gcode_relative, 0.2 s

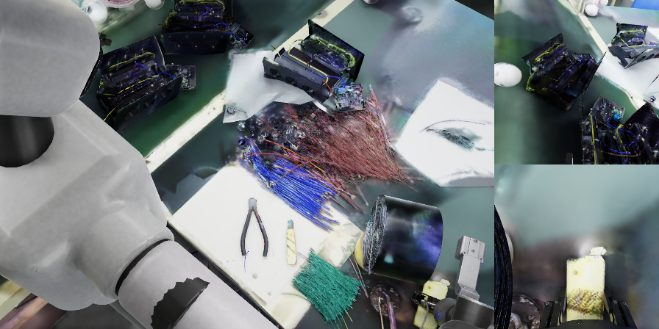R 383 -522 15, 33 10 -94, 28 -96 0, 47. L 343 463 145, 70 -33 -63, -26 -94 21, 30. Camera -32 -374 973, 37 33 -87, 67 -74 0

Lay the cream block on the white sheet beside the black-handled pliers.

T1 G91 G1 X-1.1 Y-0.1 Z2.7 A0.0 B0.0 C0.0 S2.4
T2 G91 G1 X0.0 Y0.0 Z0.0 A0.0 B0.0 C0.0 S29.9
